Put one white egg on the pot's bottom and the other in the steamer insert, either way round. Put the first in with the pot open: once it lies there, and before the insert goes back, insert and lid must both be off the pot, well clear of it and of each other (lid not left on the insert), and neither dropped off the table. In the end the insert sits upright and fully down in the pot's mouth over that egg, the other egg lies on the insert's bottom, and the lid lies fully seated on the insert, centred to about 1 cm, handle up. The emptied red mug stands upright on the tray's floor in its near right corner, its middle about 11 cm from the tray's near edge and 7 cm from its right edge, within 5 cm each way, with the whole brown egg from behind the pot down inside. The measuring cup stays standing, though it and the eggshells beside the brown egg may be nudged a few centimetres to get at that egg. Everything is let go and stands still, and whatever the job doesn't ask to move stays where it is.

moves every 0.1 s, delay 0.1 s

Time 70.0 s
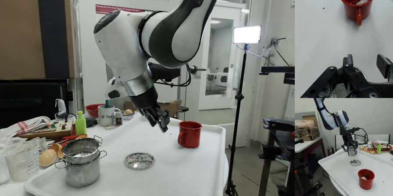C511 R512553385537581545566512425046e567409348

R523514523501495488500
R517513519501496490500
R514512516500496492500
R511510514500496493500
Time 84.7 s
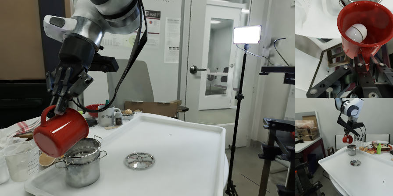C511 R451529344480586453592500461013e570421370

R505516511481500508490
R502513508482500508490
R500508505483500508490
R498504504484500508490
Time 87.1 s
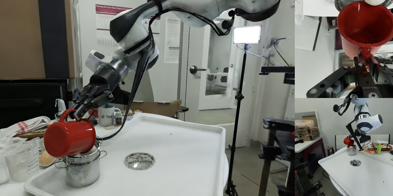C511 R455535354467551421592499461013e581443393

hold
hold
R499495496505500498490
R498490493508500496490
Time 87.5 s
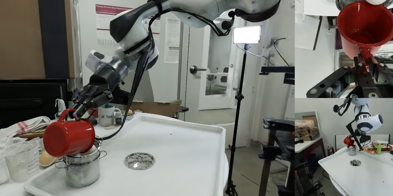C511 R455534354467551421592500461013e581443393

R496480488515500493490
R497473484522500489490
R503467488525500487490
R511464495527501486490
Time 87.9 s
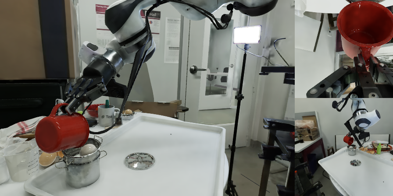C511 R452529350468557424592501461013e579437390

R526470513527502485490
R539477528526503485490
R537488530520504488490
R543495533519504488490
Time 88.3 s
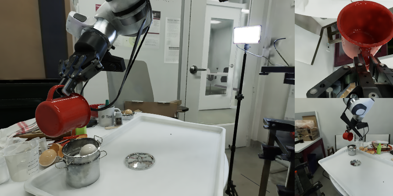C511 R453518350474573437593500462013e579422381

R547500534518503488490
R552501536519503487490
R543499528516503490490
R544497529516503490490
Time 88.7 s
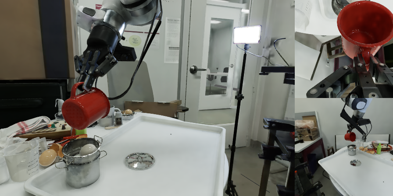C511 R462518358479583448592499461013e583412377

R546497530517504489490
R551499535519504488490
R543498529516504490490
R543500529517504490490
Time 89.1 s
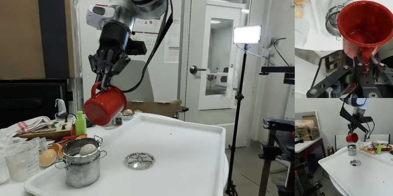C511 R472518365484590458591497460013e587405373

R545502530517504490490
R548506534519504489490
R539503527516504492490
R537504527517504492490
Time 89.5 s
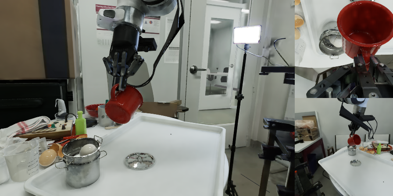C511 R482521373491595470591495458013e589400369

R537505529518504492490
R540509533519504492490
R532505526516504494490
R533505527516504495490
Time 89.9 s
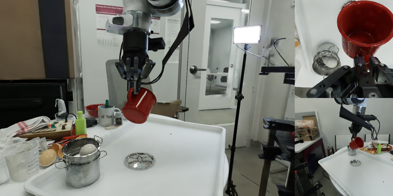C511 R492525380499598482590493457013e591398366

R534505529517504494490
R539507532519504494490
R530504525516504495490
R531504525516504496490
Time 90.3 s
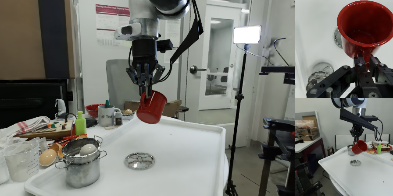C511 R501529387505600494589492456013e591396364

R533503527517504495490
R537505531519504495490
R529502524515504496490
R529502524515503497490
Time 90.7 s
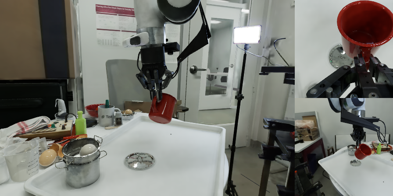C511 R510533395512599506588492454013e591395362

R531502526516503496490
R535504531518503495490
R528501523515503497490
R528502523515503497490
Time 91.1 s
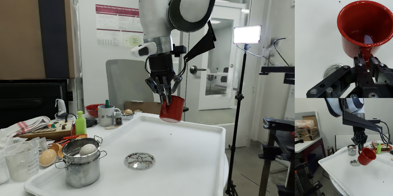C511 R519537402519596518587492452013e591395362

R529503525516503497490
R534505529518503496490
R526503522514503498490
R527505522514503497490
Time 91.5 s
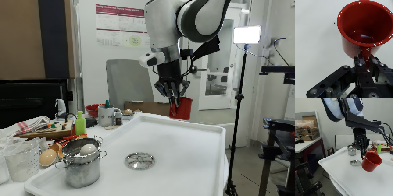C511 R528540409525592530586493450013e590395361

R527506524515503497490
R532509529517503495490
R525507523513503496490
R526509523513503496490
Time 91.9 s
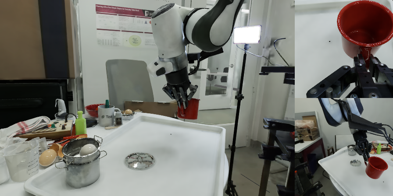C511 R537543416529586541586495449013e589396362

R527509526515503496490
R531511530517502495490
R530519528517502495490
R528526526515502495490
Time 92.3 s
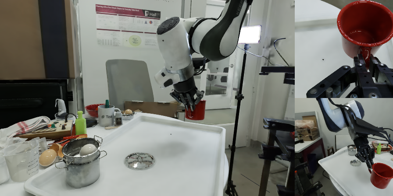C511 R546547423535579550585496447013e586399363

R517521519512502498490
R508525516509502499490
R500525514508501501490
R497523513507501501490
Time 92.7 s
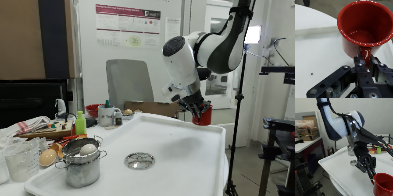C511 R553555426540573555584496446013e581405366

R496522511506501501490
R495520510506501502490
R495517510506500502490
R495513510505500502490
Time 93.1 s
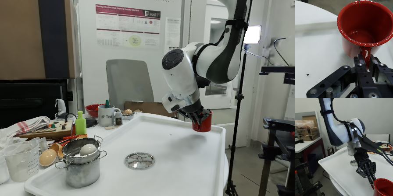C511 R553563427540572556584496445013e577410369

R495510509505500502490
R494506509505500503490
R494505509505500503490
R495505508504500503490
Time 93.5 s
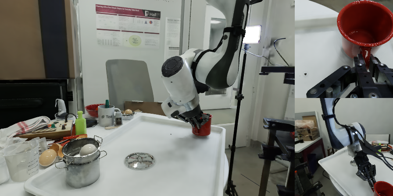C511 R553567427541572557584496445013e575414370

R495506508504500503490
R495506508504500503490
R495504507504500503490
R495501507504500503490
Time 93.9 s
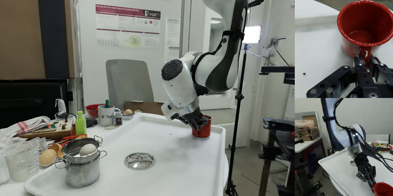C511 R553569427541571557584496445013e574415371

R495500507504500503490
R495500507504500503490
R495500507503500503490
R496500505503500502490
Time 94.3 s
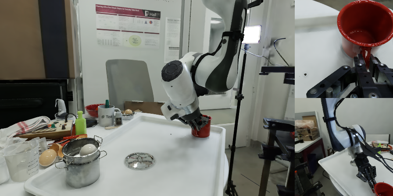C511 R553569428540571558584497445013e573416370

R496500503
R497499501
hold
hold
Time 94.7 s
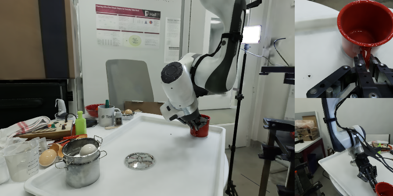C511 R552569429539570560584500445013e572417370

hold
hold
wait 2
R501499500499500500532
R501499500499500500532
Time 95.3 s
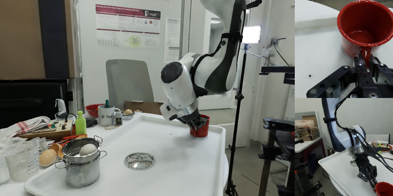C511 R552569429539570560584500445013e572417370

R501499500499500500532
R501499500499500500522
R501499500499500500513
hold
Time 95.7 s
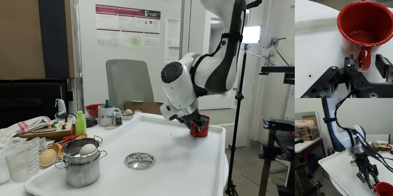C511 R552569429539570560584500445044e572417370

hold
hold
hold
hold
hold
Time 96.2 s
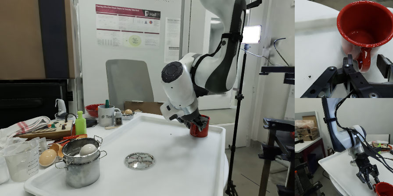C511 R552569430539571559583500445046e573417370

R500499498
R500499498
R497494493
R494488488
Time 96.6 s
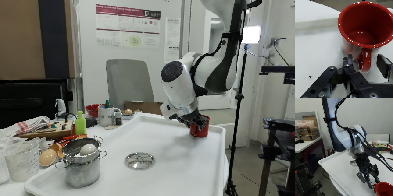C511 R552569430539571559584500445046e573416370

R489477479500501500500
R485468473500503501500
R486464474501507502485
R489465478501511504485
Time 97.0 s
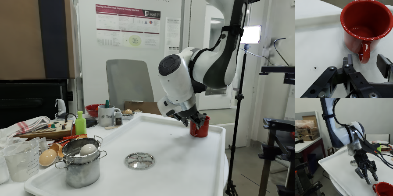C511 R548565425538573558583501445044e574413368

R489474480501517506488
R487483481500521508500
R484493480499523509500
R479499480500525511500
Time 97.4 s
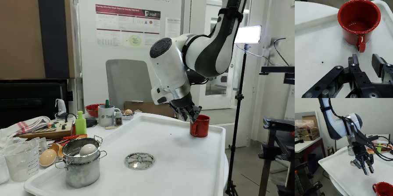C511 R543557419540576551574506433030e577407365

R476504480500526512500
R475507479500527512500
R473510479500528512500
R472513479500528512500
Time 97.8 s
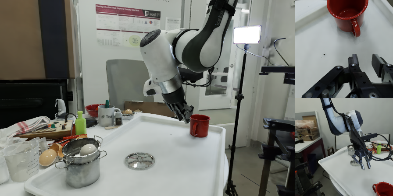C511 R536556413540583540556512418030e577407364

R471515478500528512500
R470518478499528512500
R469520477498528512500
R468520477498528513500
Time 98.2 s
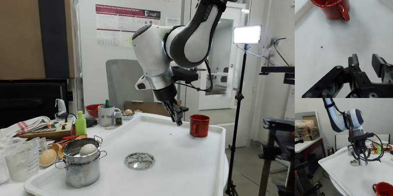C511 R528556407538588529532517407030e577407365

R468520477498528513500
R468520477498528512500
R469520476498529512500
R468520476498529512500
